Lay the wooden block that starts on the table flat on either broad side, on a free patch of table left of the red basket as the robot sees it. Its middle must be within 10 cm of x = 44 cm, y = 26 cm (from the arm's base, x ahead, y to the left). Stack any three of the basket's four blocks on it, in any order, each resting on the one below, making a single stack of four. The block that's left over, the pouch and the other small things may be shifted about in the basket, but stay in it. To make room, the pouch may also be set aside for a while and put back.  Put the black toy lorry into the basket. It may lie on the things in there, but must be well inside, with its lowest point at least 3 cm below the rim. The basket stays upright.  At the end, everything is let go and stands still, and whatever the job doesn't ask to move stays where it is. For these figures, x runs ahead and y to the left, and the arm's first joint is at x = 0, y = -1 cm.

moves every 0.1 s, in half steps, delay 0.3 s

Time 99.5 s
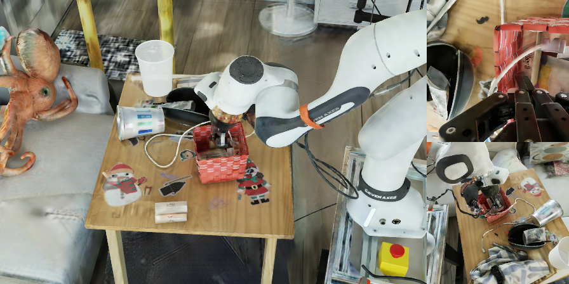C544 R503754514480591536509538408008e624651471

R506506505
R506506502
R504504501
R506504499
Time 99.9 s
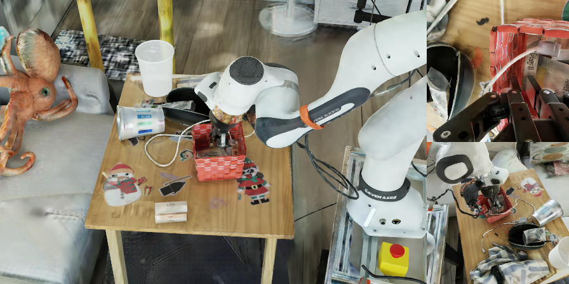C544 R503755514481591536508538408015e624651471

R504502498
R504502498
R503502500
R503502500
R503502500
R503502500
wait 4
R503498500
R503494500
R503486500
R503478500
R502472497496504499500
R499466494491506499500
R497464490487508501500
R491464486486508499500
R487466483489504502507
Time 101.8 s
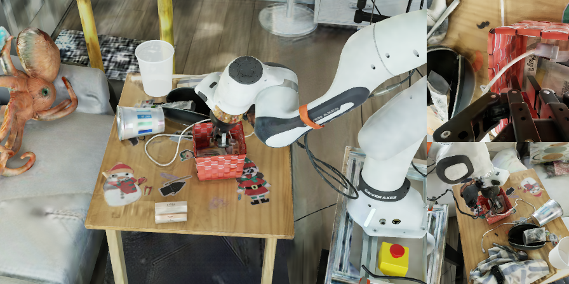C544 R504755514483592536507537408015e624651471

R486468482492500501507
R486472482493498503505
R486474482493496503500
R486474482495496504500
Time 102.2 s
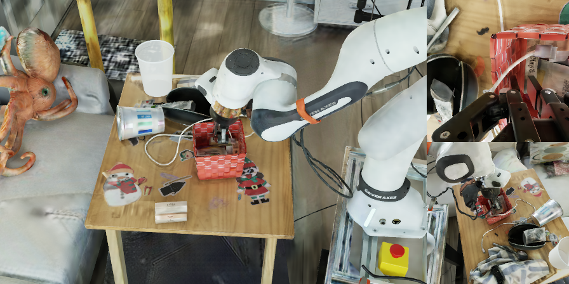C544 R505754515485593533502534406023e624651471

R486474482496496502500
R489478485
R493484490
R496492495
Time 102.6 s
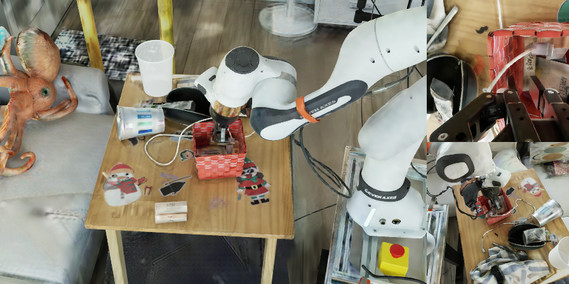C544 R504753514485594532502533406022e624651472

hold
hold
hold
hold
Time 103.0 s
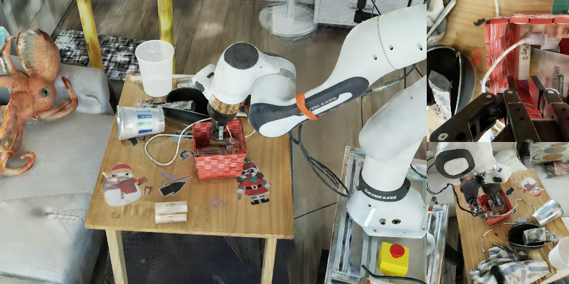C544 R503750513484594531503531405022e624651472

hold
R504508501497498500500
R506516499
R507528500494496501500
R507538500493496503500
R503538502495496504500
R496536505496498505500
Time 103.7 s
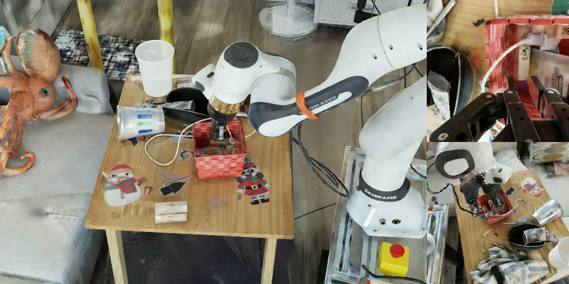C544 R503751512484594529504530405022e624650473

R494528505498498506500
R491520506501498506500
R491514506501498506500
R493508507503498507500
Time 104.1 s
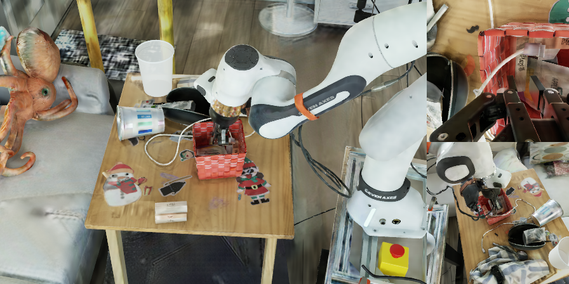C544 R504755512485595527505528404022e623650474

R494506508503498507500
R494506508504500505500
R496506509
R497506508
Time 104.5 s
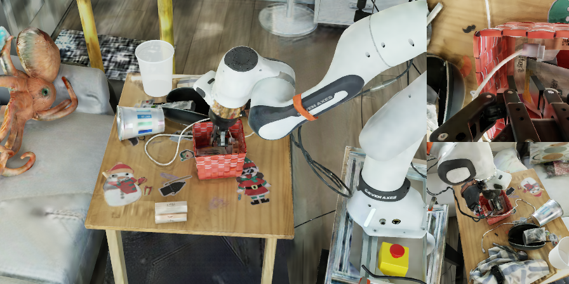C544 R504756512485595526506527404022e622649475

R497504508
R498502506
R499500504
R499498504
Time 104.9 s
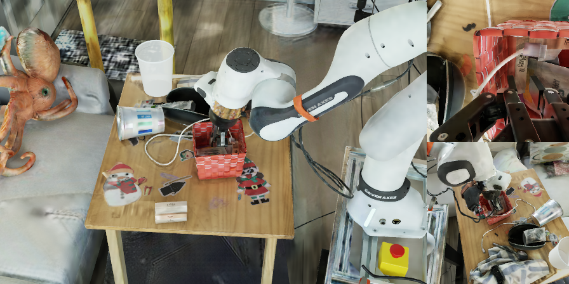C544 R504757513483595526506527404022e622649475

hold
hold
hold
hold
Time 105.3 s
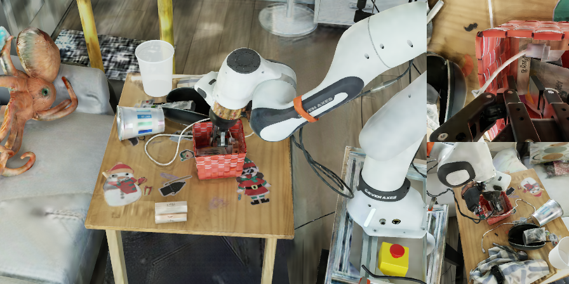C544 R503757513483595526506528404022e622649475

hold
hold
hold
R498496499500500500478
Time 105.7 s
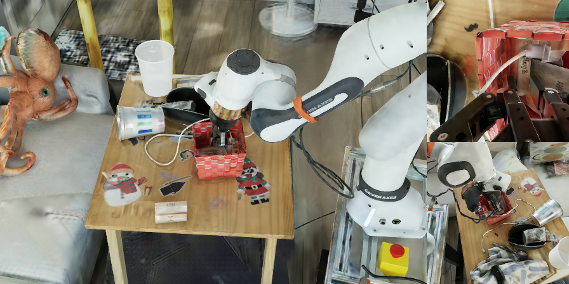C544 R503757513483595527505528404022e622649475

R498496499500500500478
R498498499500500500481
R498498499500500500483
R500498500500500500483
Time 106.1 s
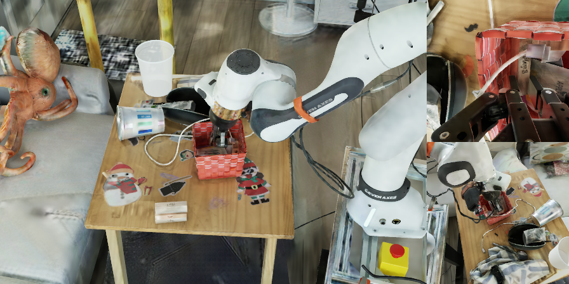C544 R503757513483595527505528404016e622650475

R500498500500500500483
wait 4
R498500499
R494498498
R485492497
R476488495
R473474493497500498490
R474462488494500495490
R479440488483500490490
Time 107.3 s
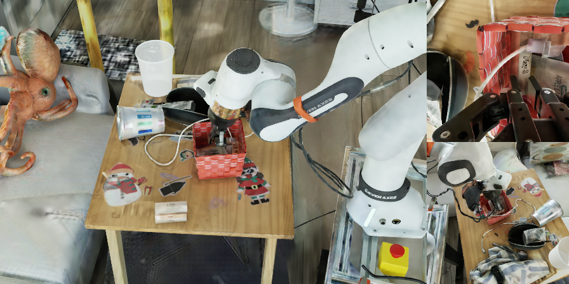C544 R502756513482594528505529404016e622650474

R485420487471498486490
R485412472457496481490
R481412454446494479490
R464434417447492481490
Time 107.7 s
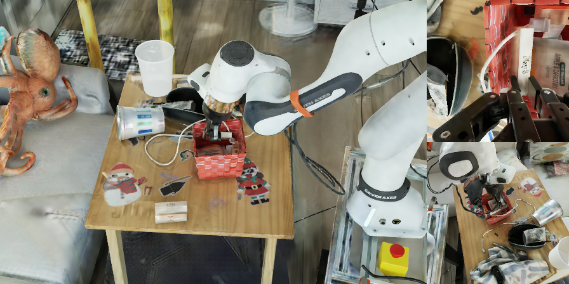C544 R499749513483595527504528404016e621649475

R448456388451490482490
R433484358457490484490
R427502338463490486490
R422514328468494487490
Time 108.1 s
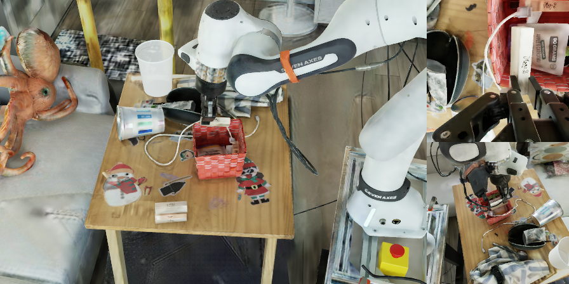C544 R497735508490599509505510401016e619648480

R420520324471496486490
R421524329473496486490
R421530339477496488490
R427540361479496488490
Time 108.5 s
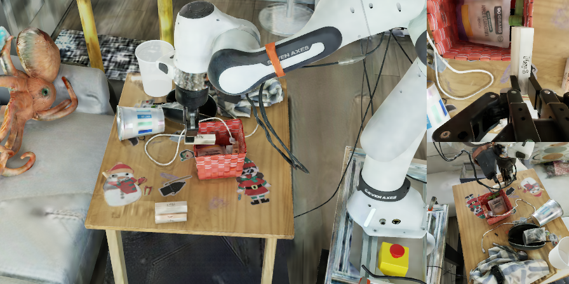C544 R487733487494600496509496400016e609647487

R435548379481498489490
R447556413484498491490
R458560438486498492490
R473554463489498495490
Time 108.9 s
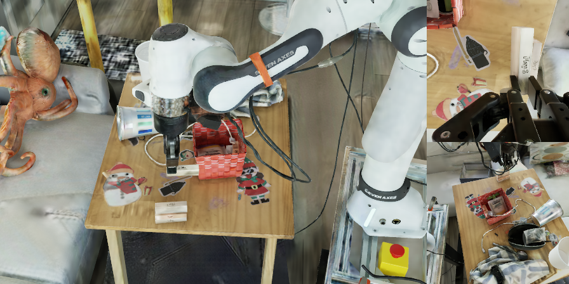C544 R478736465497599488510488401016e596648495

R482544474494500495490
R488530482
R493520483
R496514482
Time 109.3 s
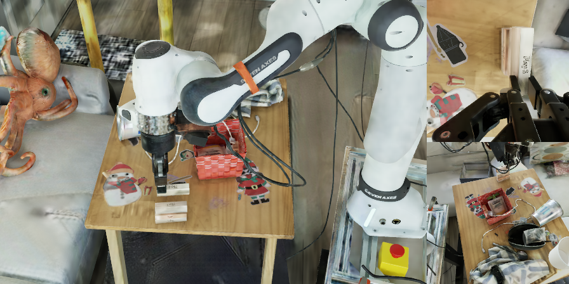C544 R473743458500599483510483402016e586651501

R495512484
R496512485
R495514486
R495514489
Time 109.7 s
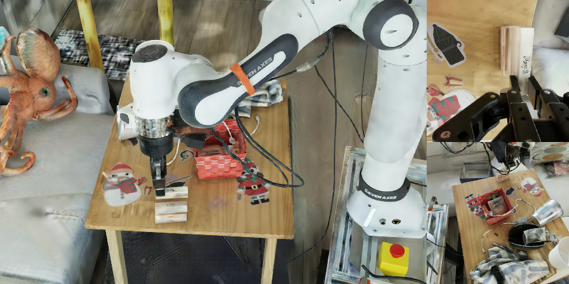C544 R472744457501598482510482402016e584652502

R495512494e494502495
R496506499
hold
R501496498
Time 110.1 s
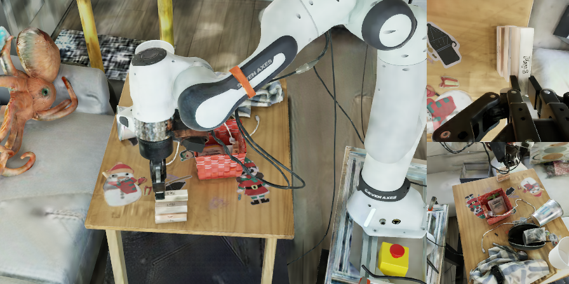C544 R472745455501598482510482402016e583652502

R503494500
R503496500
R506496499
R506498499
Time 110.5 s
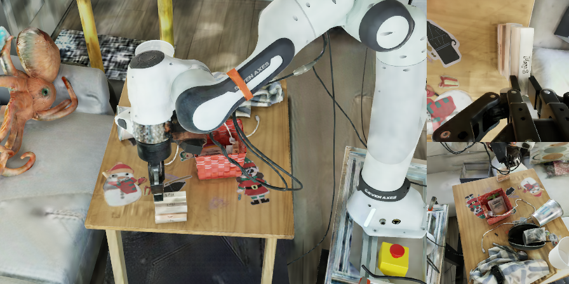C544 R471746455501598482510482402016e582653502

R506498499
R506498502
R505498504
R505498504
